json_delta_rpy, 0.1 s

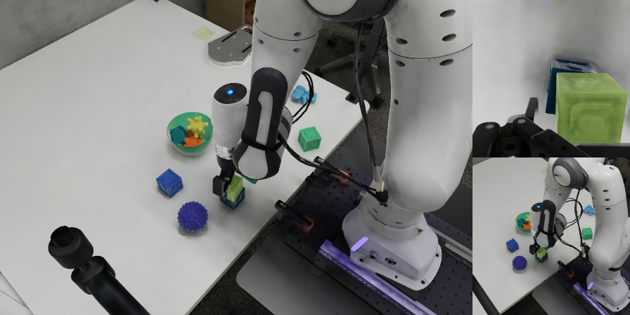R 374 80 90, -1 0 -100, -16 99 1, 87. Camera 2 508 955, 39 -47 -79, -77 -64 0

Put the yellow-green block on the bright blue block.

{"arm": {"rotation": {"roll": 0.1, "pitch": -0.1, "yaw": 0.0}, "grip": 1.00}}
